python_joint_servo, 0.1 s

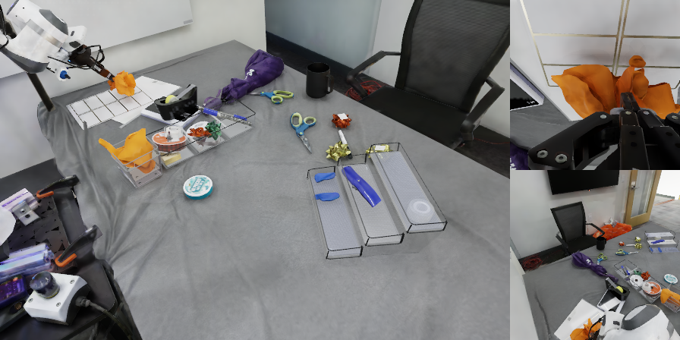R joints 78 43 -29 -111 -36 166 89, 460 518 93, 53 3 -84, -5 100 0, 0. Camera 265 -723 632, 39 62 -68, 81 -58 -6
arm.servo_j([1.357, 0.748, -0.498, -1.929, -0.625, 2.906, 1.546])
arm.gripper.move(0.000)

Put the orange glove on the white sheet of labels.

arm.servo_j([1.346, 0.817, -0.493, -1.879, -0.611, 2.926, 1.555])
